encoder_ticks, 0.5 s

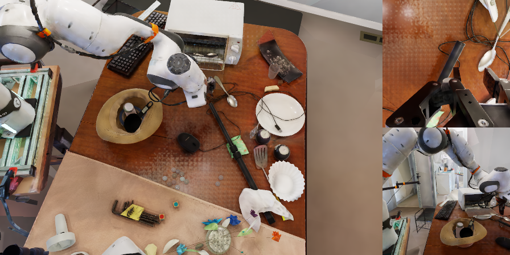R joints -1 48 1 -89 25 156 24, 780 22 137, 33 19 -92, 66 65 37, 36. Camera 660 -554 1078, 4 43 -90, 100 -8 0
2041,2598,2062,1036,2334,3826,2327,36

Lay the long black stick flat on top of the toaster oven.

2103,2635,1951,1063,2339,3867,2505,36
